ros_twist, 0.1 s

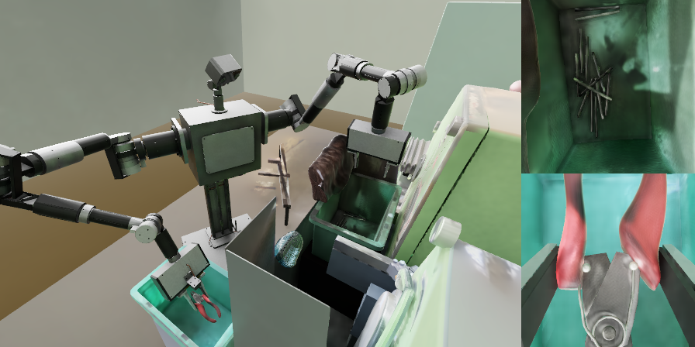R 573 -288 156, 45 21 -87, 43 -90 0, 40. L 608 300 489, -14 29 -95, 90 44 0, 82. Base. Head 24 39. Camera 1040 -320 930, -73 38 -56, 47 89 0

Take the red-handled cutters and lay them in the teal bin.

right_twist: {linear: {x: 0.004, y: -0.003, z: -0.268}, angular: {x: 0.00, y: 0.00, z: 0.00}}
right_gripper: {position: 0.000}
left_twist: {linear: {x: 0.000, y: 0.000, z: 0.000}, angular: {x: 0.00, y: 0.00, z: 0.00}}
left_gripper: {position: 0.082}
cmd_vel: {linear: {x: 0.000, y: 0.000}, angular: {z: 0.00}}
head: {pan: 0.00, tilt: 0.00}
